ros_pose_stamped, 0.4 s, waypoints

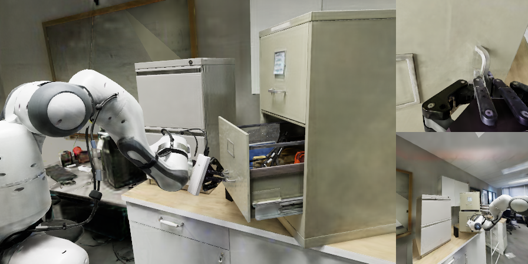R 639 -127 218, 75 -51 -42, -34 24 -91, 13. Camera -198 -579 634, 80 55 -23, 55 -83 -6
pose: {position: {x: 0.6386, y: -0.1270, z: 0.2177}, orientation: {x: -0.392, y: 0.744, z: -0.477, w: 0.253}}
gripper: {position: 0.0126}

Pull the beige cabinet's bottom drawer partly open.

pose: {position: {x: 0.5739, y: -0.0558, z: 0.2227}, orientation: {x: -0.408, y: 0.737, z: -0.472, w: 0.261}}
gripper: {position: 0.0000}
